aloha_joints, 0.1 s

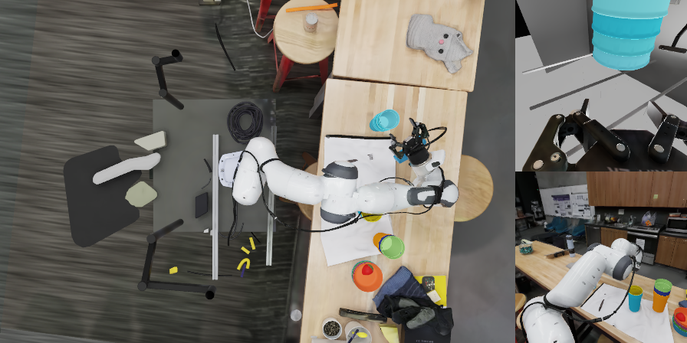R joints -18 53 15 -78 72 46 -122, 535 163 291, -57 71 41, -78 -63 0, 88. Camera 54 -4 2015, -2 0 -100, 100 0 -2
[-0.314, 0.919, 0.262, -1.365, 1.252, 0.808, -2.137, 1.00]

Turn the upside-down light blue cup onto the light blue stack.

[-0.313, 0.928, 0.261, -1.352, 1.252, 0.805, -2.134, 1.00]
